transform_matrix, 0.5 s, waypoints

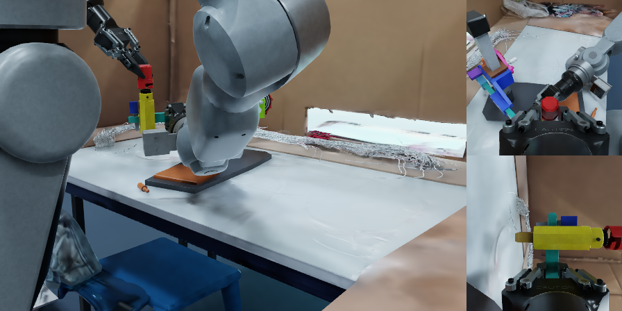R 400 147 100, 46 89 1, -3 0 100, 20. L 335 134 199, 24 -67 -70, -95 -31 -3, 27. Camera -270 -672 272, 71 66 -24, 68 -73 1
right matrix: -0.888 -0.026 0.459 0.400 0.459 -0.001 0.889 0.147 -0.023 1.000 0.013 0.100; gripper: 0.020
left matrix: 0.198 -0.949 0.244 0.335 -0.676 -0.312 -0.667 0.134 0.710 -0.033 -0.704 0.199; gripper: 0.027

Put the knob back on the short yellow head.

right matrix: -0.888 -0.027 0.458 0.400 0.458 -0.002 0.889 0.147 -0.023 1.000 0.014 0.100; gripper: 0.000
left matrix: 0.187 -0.951 0.246 0.334 -0.677 -0.306 -0.670 0.133 0.712 -0.041 -0.701 0.187; gripper: 0.000
